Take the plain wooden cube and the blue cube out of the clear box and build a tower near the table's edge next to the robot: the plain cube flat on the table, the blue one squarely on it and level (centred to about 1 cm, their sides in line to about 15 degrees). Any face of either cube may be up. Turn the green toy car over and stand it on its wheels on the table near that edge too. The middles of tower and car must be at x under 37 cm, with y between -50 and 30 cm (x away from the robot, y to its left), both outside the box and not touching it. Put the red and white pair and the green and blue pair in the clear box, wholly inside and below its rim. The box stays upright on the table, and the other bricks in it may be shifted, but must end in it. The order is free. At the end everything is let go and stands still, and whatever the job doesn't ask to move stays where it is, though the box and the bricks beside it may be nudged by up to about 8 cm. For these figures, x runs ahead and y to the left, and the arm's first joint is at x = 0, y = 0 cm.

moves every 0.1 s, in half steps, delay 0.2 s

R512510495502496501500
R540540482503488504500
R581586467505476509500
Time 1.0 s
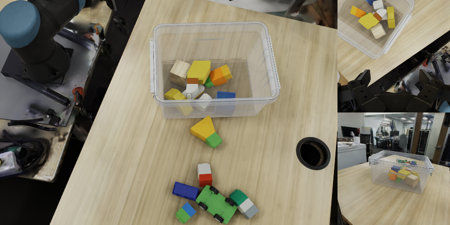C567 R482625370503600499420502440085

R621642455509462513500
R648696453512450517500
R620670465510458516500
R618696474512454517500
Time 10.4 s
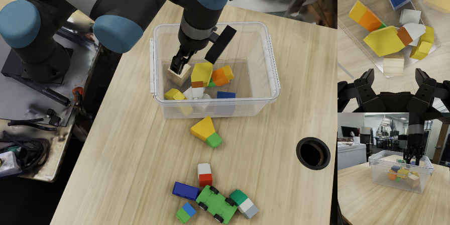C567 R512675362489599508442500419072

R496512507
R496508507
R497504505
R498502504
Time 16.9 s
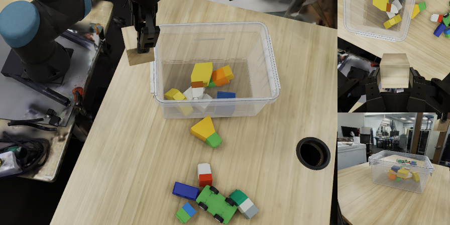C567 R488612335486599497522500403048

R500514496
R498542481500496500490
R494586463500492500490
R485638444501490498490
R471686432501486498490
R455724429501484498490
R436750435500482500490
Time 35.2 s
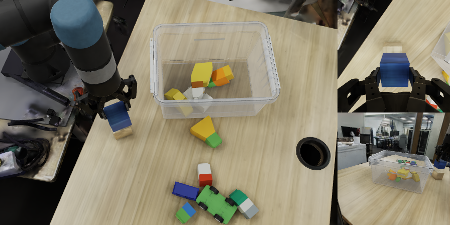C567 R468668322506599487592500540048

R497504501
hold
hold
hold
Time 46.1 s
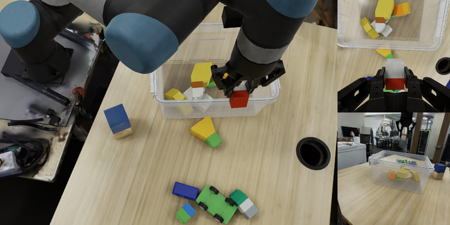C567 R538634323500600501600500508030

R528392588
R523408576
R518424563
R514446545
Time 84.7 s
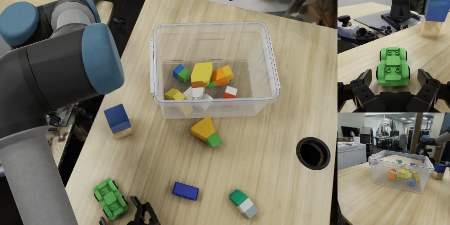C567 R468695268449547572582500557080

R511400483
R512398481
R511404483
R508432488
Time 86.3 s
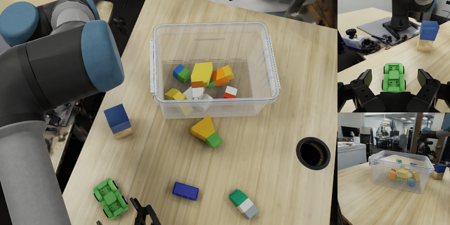C567 R470678265449547572582500557080

hold
hold
hold
hold
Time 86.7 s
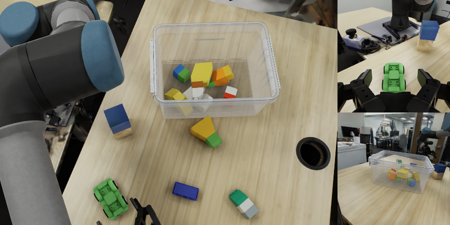C567 R470678265449547572582500557080

hold
hold
hold
hold
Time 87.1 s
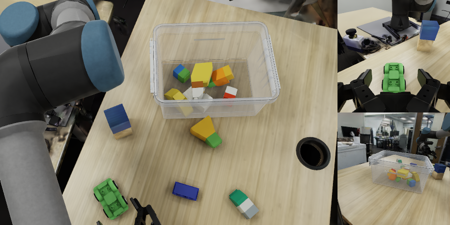C567 R470678265449547572582500557080

done
